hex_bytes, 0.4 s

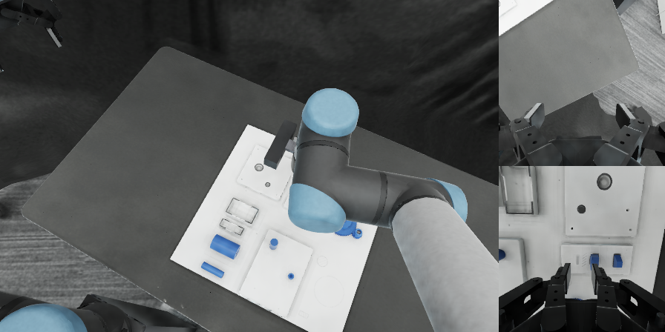R 115 689 278, 0 100 0, 44 0 90, 27. L -344 403 388, 0 100 -1, -83 -1 -56, 85. Camera 766, 0 90 43, 100 0 0

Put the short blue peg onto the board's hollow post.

7FF804800800800800ADF800800800800800800016
